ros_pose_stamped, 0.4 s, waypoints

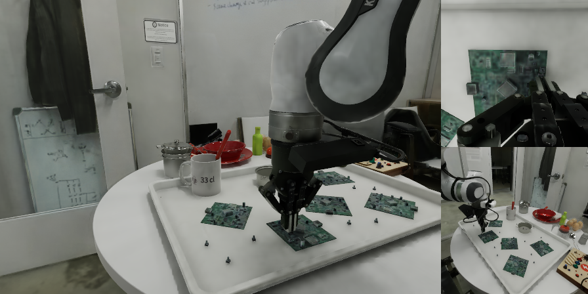R 447 173 41, 0 -1 -100, 13 99 -1, 1. Camera 129 497 305, 84 -47 -25, -49 -87 -2
pose: {position: {x: 0.4471, y: 0.1728, z: 0.0407}, orientation: {x: -0.068, y: -0.998, z: 0.004, w: 0.000}}
gripper: {position: 0.0014}

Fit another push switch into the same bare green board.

pose: {position: {x: 0.4524, y: 0.1755, z: 0.0358}, orientation: {x: -0.056, y: -0.998, z: 0.002, w: 0.004}}
gripper: {position: 0.0000}
